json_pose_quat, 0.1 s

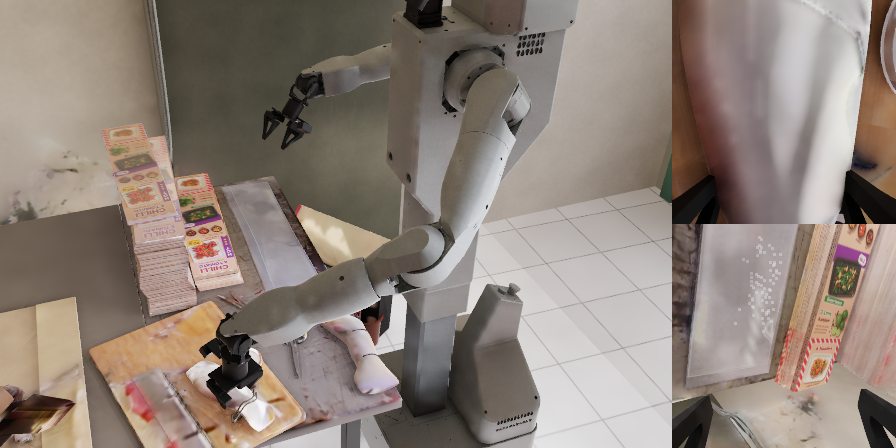R 343 -509 204, 61 19 -77, 73 23 64, 89. L 684 346 33, 5 -12 -99, -89 -45 1, 70. Base. Head 3 57. Camera 859 1539 1321, -28 -78 -56, -94 33 0
{"right": {"position": [0.343, -0.509, 0.204], "rotation": [0.202, 0.555, 0.758, 0.275], "gripper": 0.089}, "left": {"position": [0.684, 0.346, 0.033], "rotation": [0.039, 0.849, -0.524, 0.052], "gripper": 0.070}, "base": [0.000, 0.000, 0.000], "head": [0.047, 0.992]}

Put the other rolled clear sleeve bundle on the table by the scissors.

{"right": {"rotation": [0.202, 0.556, 0.758, 0.275]}, "left": {"position": [0.686, 0.348, 0.068], "rotation": [0.039, 0.850, -0.522, 0.056], "gripper": 0.030}}
